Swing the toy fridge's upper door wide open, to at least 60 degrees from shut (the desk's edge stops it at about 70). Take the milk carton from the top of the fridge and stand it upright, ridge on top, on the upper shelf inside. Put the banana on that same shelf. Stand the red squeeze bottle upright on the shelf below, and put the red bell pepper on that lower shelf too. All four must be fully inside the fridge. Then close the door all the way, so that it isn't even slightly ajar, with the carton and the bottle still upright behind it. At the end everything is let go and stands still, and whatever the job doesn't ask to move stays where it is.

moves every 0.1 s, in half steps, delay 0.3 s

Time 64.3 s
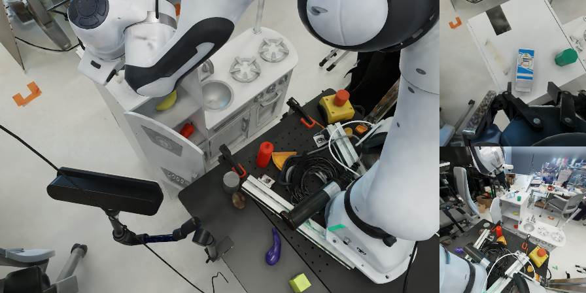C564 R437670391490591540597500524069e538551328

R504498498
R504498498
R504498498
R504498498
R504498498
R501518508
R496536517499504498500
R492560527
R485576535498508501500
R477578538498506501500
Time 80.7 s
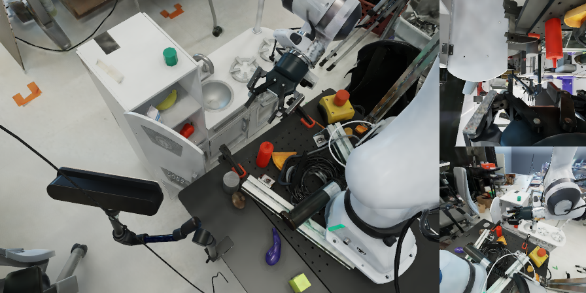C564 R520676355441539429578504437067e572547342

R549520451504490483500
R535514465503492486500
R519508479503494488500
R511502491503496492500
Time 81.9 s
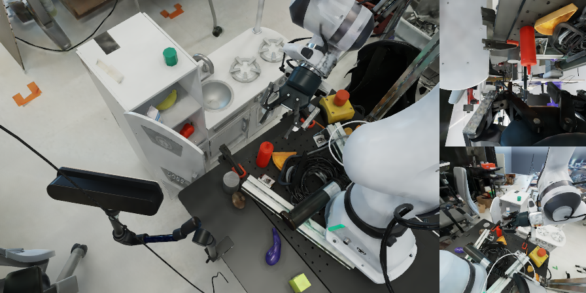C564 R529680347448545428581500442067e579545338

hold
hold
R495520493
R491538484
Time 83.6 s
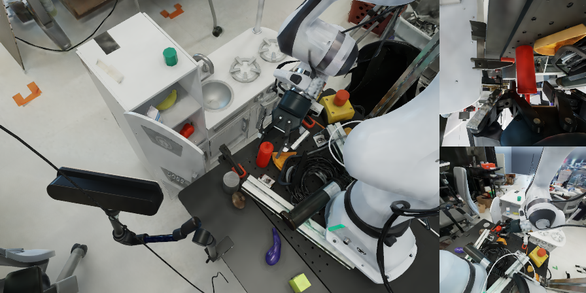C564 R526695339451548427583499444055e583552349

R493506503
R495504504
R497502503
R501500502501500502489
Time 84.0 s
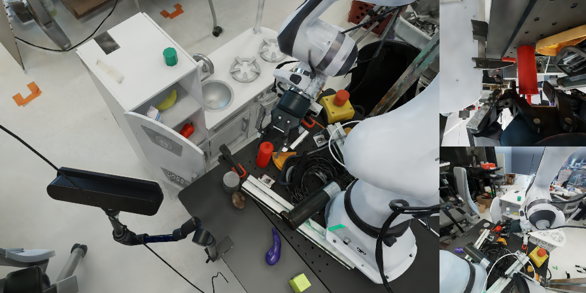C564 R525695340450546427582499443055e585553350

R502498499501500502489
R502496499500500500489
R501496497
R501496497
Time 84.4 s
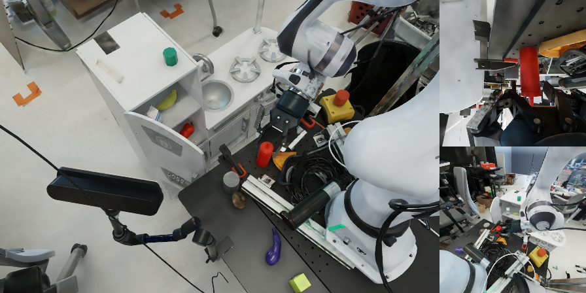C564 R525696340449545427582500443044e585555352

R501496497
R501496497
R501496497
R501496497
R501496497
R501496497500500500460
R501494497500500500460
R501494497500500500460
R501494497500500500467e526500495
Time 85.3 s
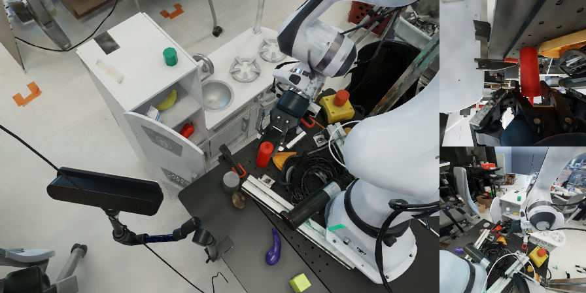C564 R525696340449545427582500443042e586555352

R501490497500500500467e534500494
R503490501501500497467
R504482505
R502472506e523482473
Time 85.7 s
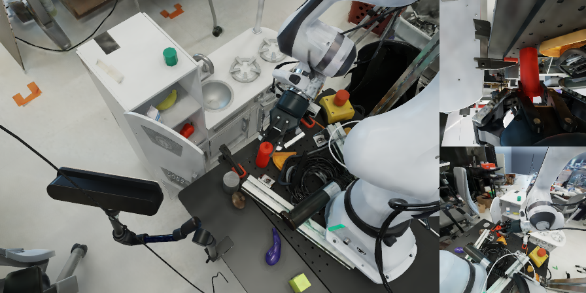C564 R525695340450545426583501444033e587555351

R501458502e516472461
R501446502
R493424518496512495490
R480406535491526493490
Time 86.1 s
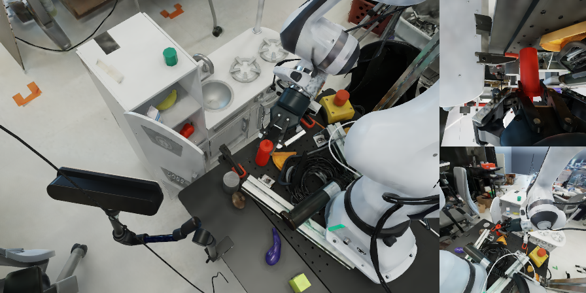C564 R524691340449545427582501443033e590553348

R446406567487548490490
R422414588486562487490e457448420
R401444595491570484490
R388470594494574485490
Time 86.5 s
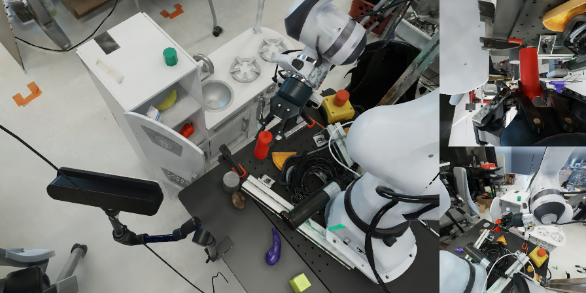C564 R521679344442542430576498435033e589547340

R395504575500566485490
R406526560504556485490
R425534543505542487490
R434532535505534491490
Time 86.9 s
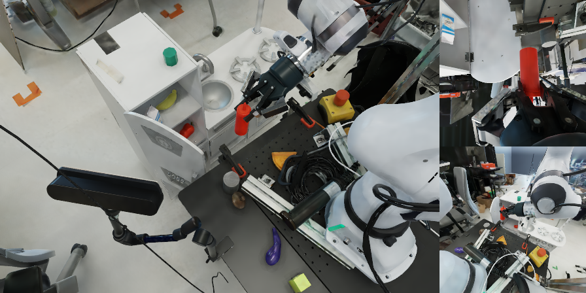C564 R505672358423543454548491412033e584542333

R453520527505522496490
R467510521503514501490
R479504518502508504490
R484502518502506504490
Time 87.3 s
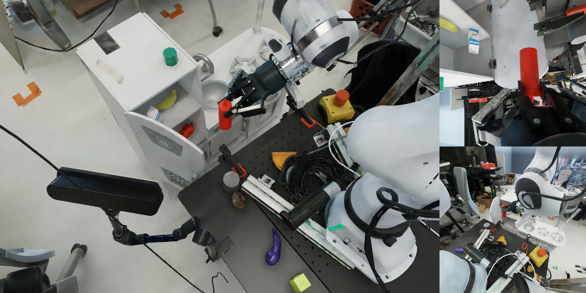C564 R496677362419550469530491405033e580541331

R483502516502506504490
R483500516500506504490
R483500512
R485500511
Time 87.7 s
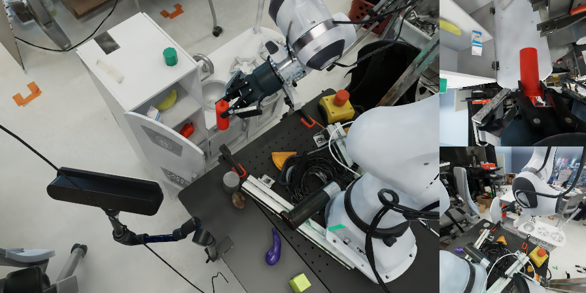C564 R495678362419551471528491404033e579541331

R489500509
R492498508
R498498505
hold
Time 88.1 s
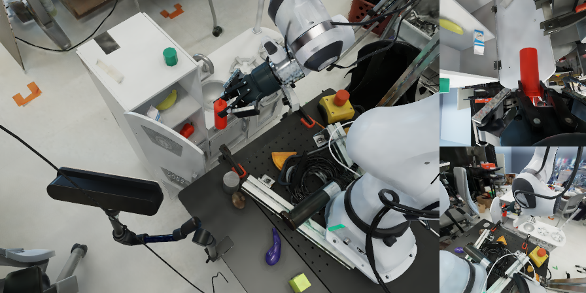C564 R494678363418550472527491404033e580542333

hold
hold
hold
hold
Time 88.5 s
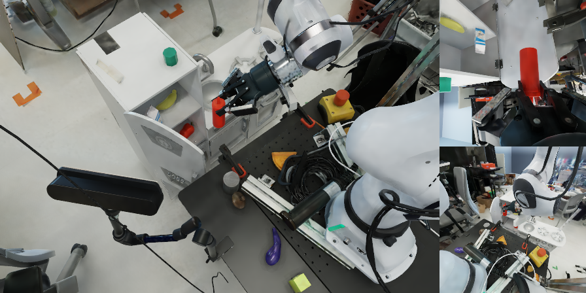C564 R493678364417549473526491404033e581543334

R488510503503504497490
R475520508504510494490
R451542517503522486490
R429560522500528480490
R417578525499528478490
R412588527495526478490
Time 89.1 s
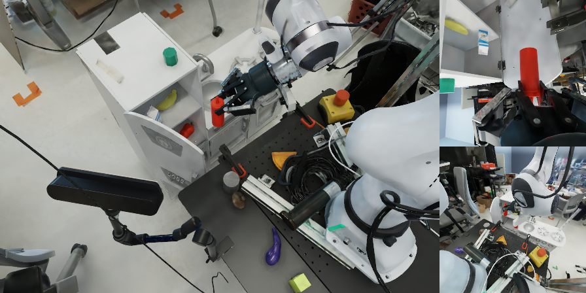C564 R491680366417552479520493402033e579544336

R419588528496518485490
R428588531496514491490e445582595
R447576529498508496490e432560560
R462564527
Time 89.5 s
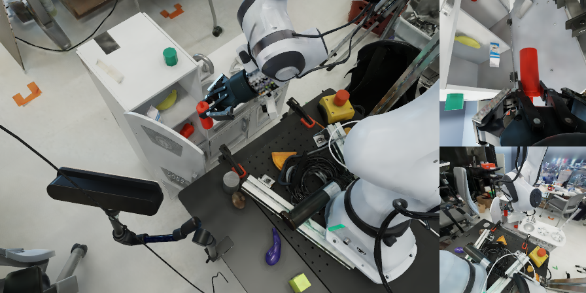C564 R479691369423563491506492400033e574550346

R468548522504502498490
R467532519e418508485
R468530516506498504490
R471528513506498504490
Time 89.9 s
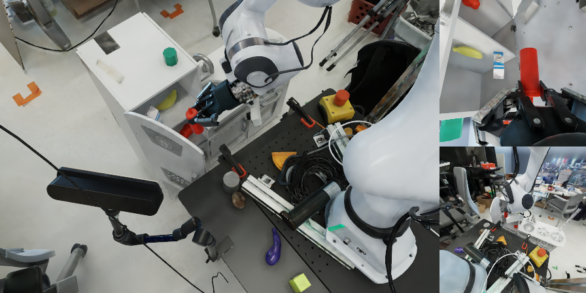C564 R473702372425566493502491400033e564558354

R472528512506498504490
R474532511506496504490
R476540510504496505490
R476550510504496505490
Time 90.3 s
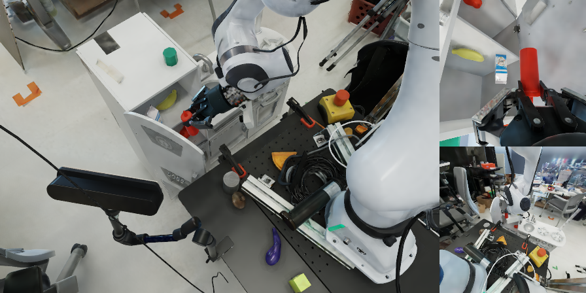C564 R469708374425565494503494400033e552561352

R477564508502496504490
R477576508500494504490
R478586505498494505490
R482592508498494505490e424582506
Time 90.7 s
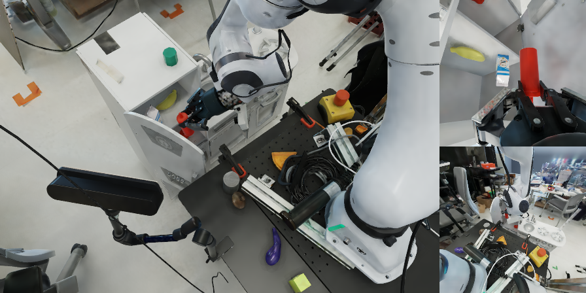C564 R465713375424564494505497400033e540564348

R490598507496494506490
R493602503495494504490
R494606501493494505490
R496608502492494506490e448606516
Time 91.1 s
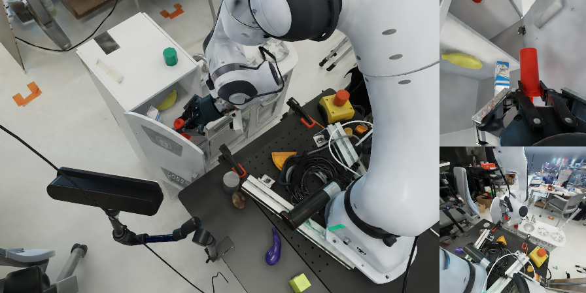C564 R462724376423563492509498400033e530573348

R499608503492494506490e450610511
R502610499489496505490
R501602497488498503490
R501594497486500504490
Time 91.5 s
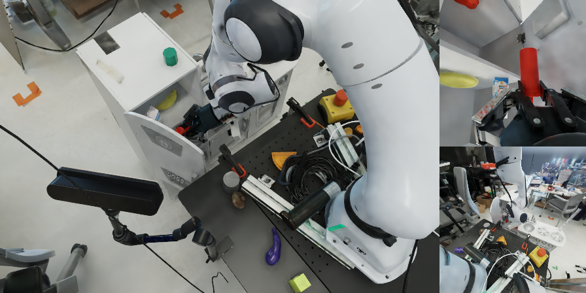C564 R461738376421560488513496401033e523586350

R501586502486502504490e470596496
R503580503487502506490e471592488
R503576503488502503490
R501576497488502503490
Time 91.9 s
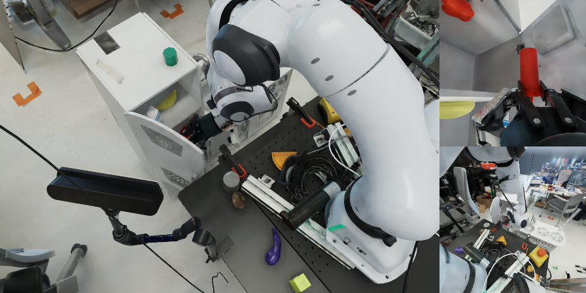C564 R460751375421559484515493401033e518600351

R496572500488506503490
R496568506489508505490e486582487
R494566511491512504490e486582482
R493566514492514506490
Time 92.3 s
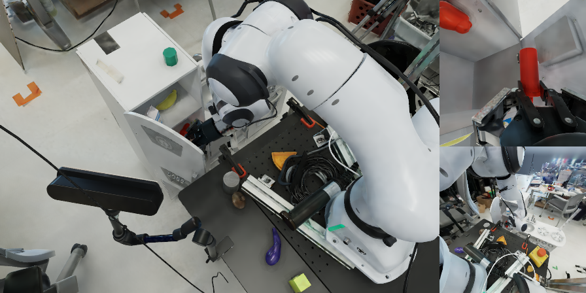C564 R459761376420557483514492401033e515611350

R482566519493520505490
R473564529496524506490e492580477
R462558544499534509490e493578473
R456556554504538509490
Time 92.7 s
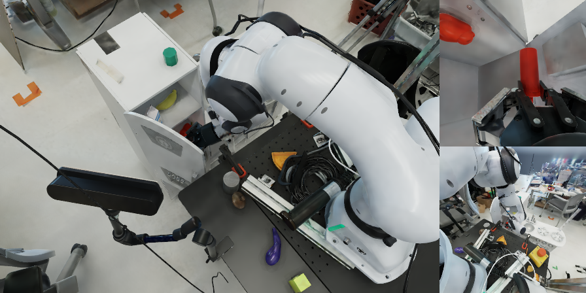C564 R456769379417554489508492401033e514621348

R458552555505538507490
R465548556507538506490
R475544554506534504490e507562486
R483542553506530504490e511560491
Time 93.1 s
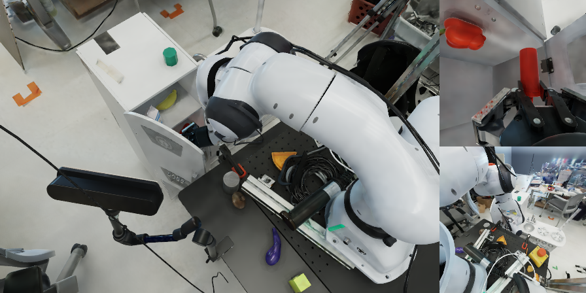C564 R448775388413549507489495401033e513630345

R491542545503524503490
R495542539503520501490
R500538530503514501490
R502536525502512499490
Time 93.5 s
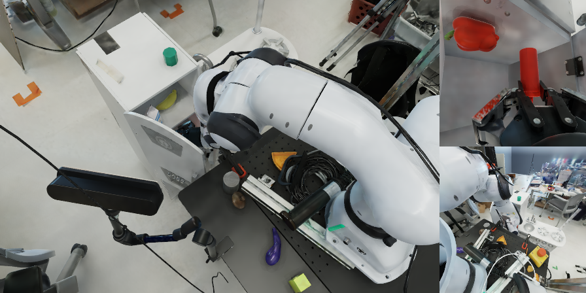C564 R443778396414546524473499404033e513637342

R505532517500508500490
R506528515499506498490
R511524510
R515520509
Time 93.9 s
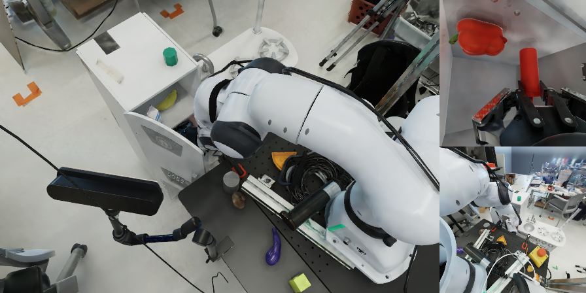C564 R440781400415545529468501405033e514642341

R518518507
R520516507
R518514506
R511510504
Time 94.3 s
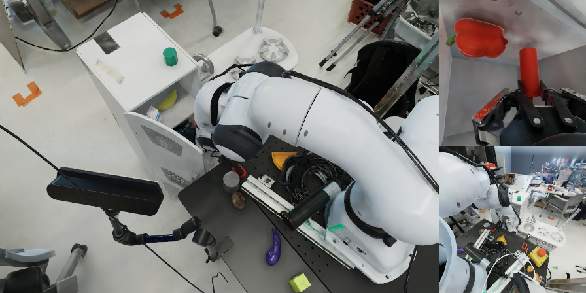C564 R440782400416545529468501405033e515645341

R505504502
hold
R497498497
R497498497
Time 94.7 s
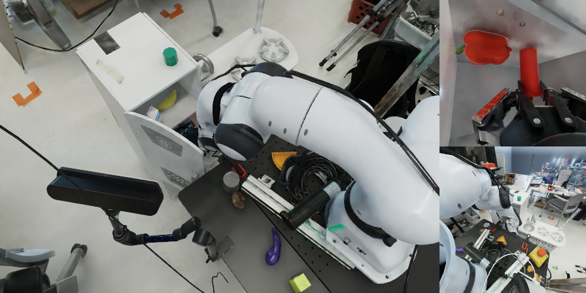C564 R442784401416545531466500406033e516646342

hold
hold
hold
R501502497
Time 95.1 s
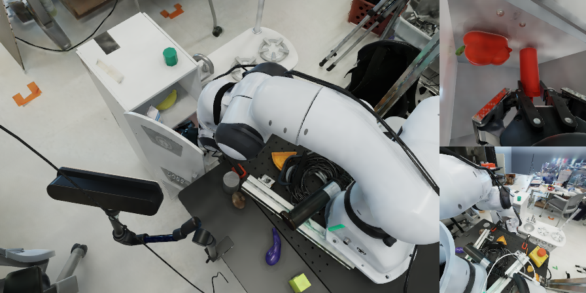C564 R442784401416545531466500406033e516646342

R501504497
R501506497
R499506498
R499504498498500501536
R499504498498500501536e508506508
R499504498498500501536
R499504498501498502527
R500502500501498502515
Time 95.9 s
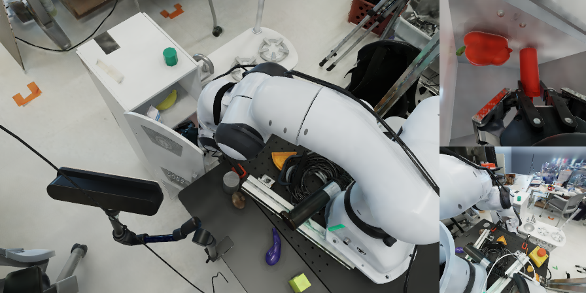C564 R442785401417546531465500406042e516646342

hold
hold
hold
hold
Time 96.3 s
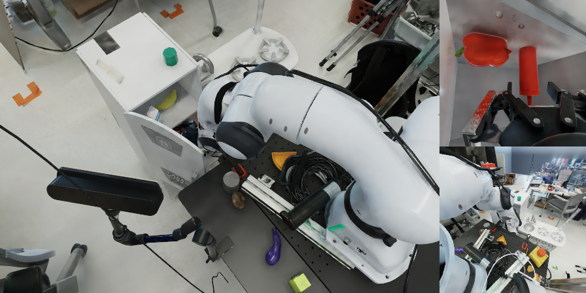C564 R442785401416545531465500406069e517646343

hold
hold
hold
hold
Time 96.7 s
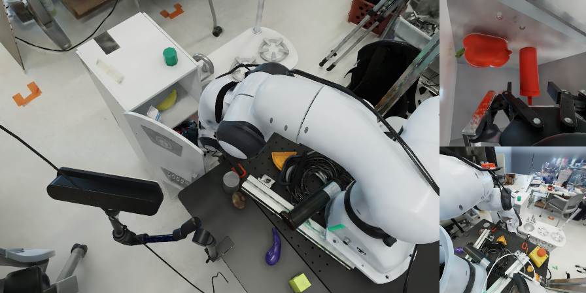C564 R442785401416545531466500406069e517647343

R503496492497500499500
R509494485496500495500
R514492477492498492500
R520488470490498491500
R523482466486498488500
R526476465484500489500
R530470463480498489500
R534470462477498488500
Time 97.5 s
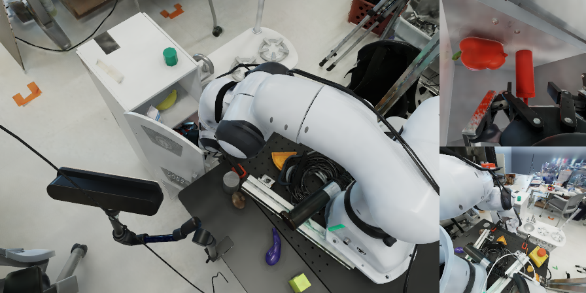C564 R443786398416547528468499405069e517645343

R539466459472496486500e470420496
R545462457470494487500e472418495
R551456456468492486500
R554450459466492486500
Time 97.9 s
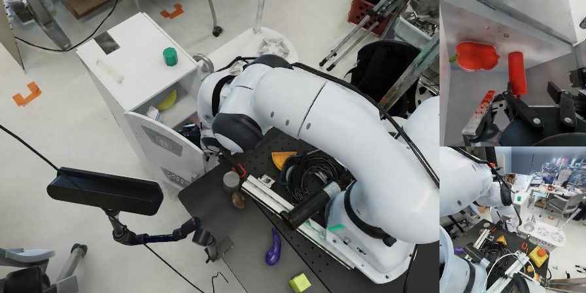C564 R446784394417552522471493405069e515639344

R554442464467492488500
R551436467467494490500
R551430472467496490500
R550426474468498492500
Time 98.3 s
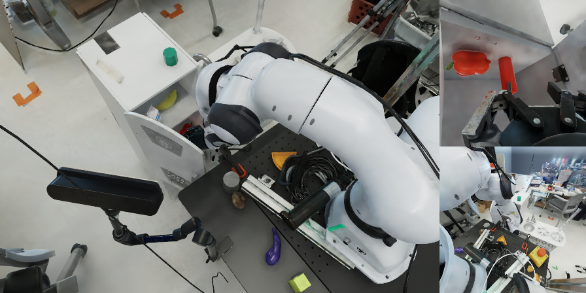C564 R451781388419558508476480405069e514632345

R550420479470500491500
R548414484472502490500
R546410487474504490500
R542406486476506489500
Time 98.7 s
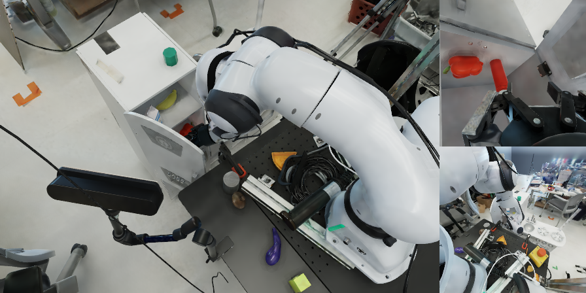C564 R457774384421562495480467408069e513623347

R538404488480508489500
R536404487482508488500
R535406489484510487500
R535406489486510487500
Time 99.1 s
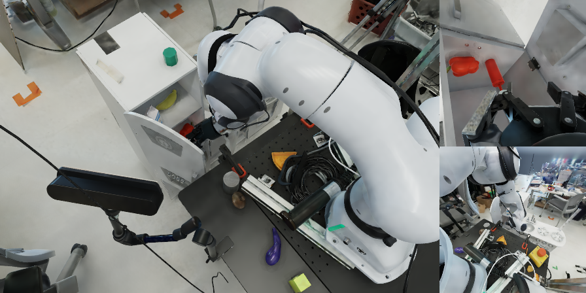C564 R461765383424564488478458412069e514612348

R535406491487512484500
R535406489488512483500
R533406490489512481500
R530406489492512482500
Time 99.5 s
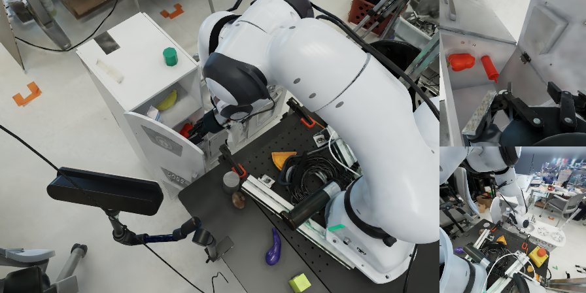C564 R464754382426565485475453415069e515601347

R530402489491512480500
R532398488491512480500
R532392488491514480500e532384453
R532386488494516481500e540382450
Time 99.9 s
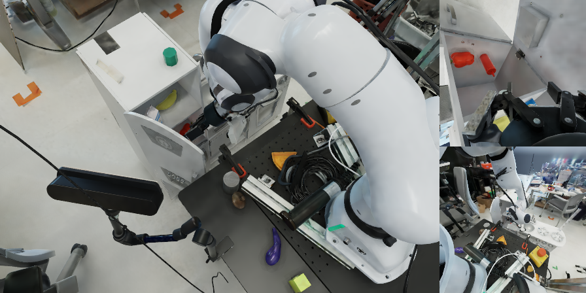C564 R466743381429569485470451418069e516590344

R534374488494516481495
R534366483493518479495
R534354479493518479494
R535344476495518478500
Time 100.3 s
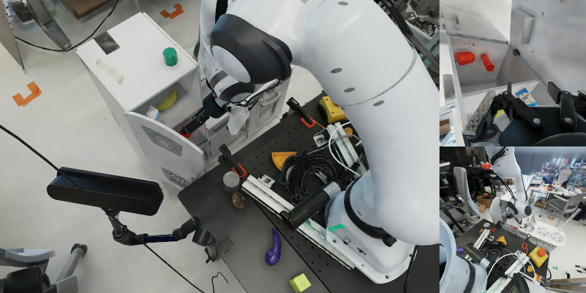C564 R468730381435574485463452421069e520576339

R535338470496516480500
R536334463497516482500
R536336452497512484500
R537338445496510486500
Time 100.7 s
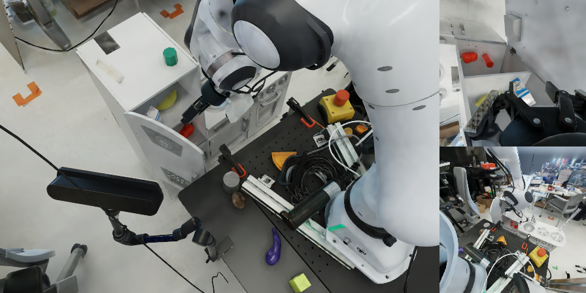C564 R471712380442580486454454424063e529561331

R536342432500504489493
R535346424502500490493
R530368422507496486493
R521386423511494484500
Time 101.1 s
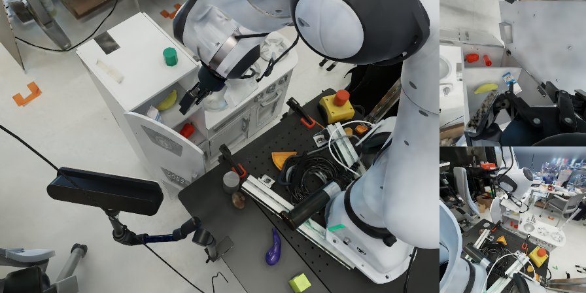C564 R474691374449585486451458424063e543546320

R512414436516494482500
R504436448517496480500
R498458460518498477500
R490468467520498476500
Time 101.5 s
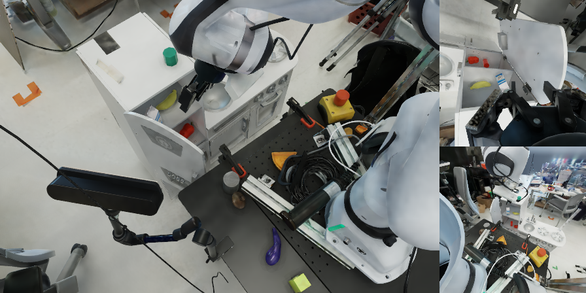C564 R476674364460590486453467418056e560538312

R483480470519498474500
R477484471520496472500
R466494462515494470500
R457502455512492467500
